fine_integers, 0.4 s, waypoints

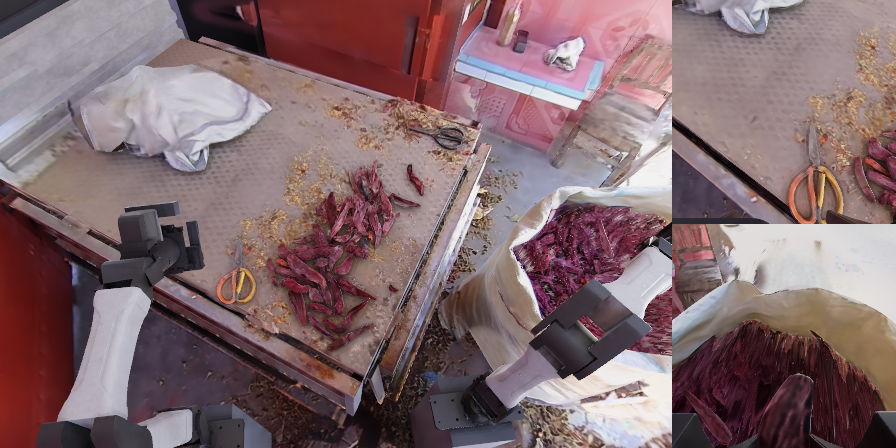R 222 -748 202, 36 -77 -52, -90 -43 1, 40. L 337 306 215, 72 -1 -69, 0 -100 2, 73. Camera -127 -5 971, 57 -4 -82, -10 -99 -3
22164,-74802,20214,19991,-12570,11106,3951,33720,30623,21516,28770,158,12256,7277

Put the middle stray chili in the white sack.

19715,-69937,7561,20528,-13358,10432,3707,33716,30627,21503,28784,161,12232,7277
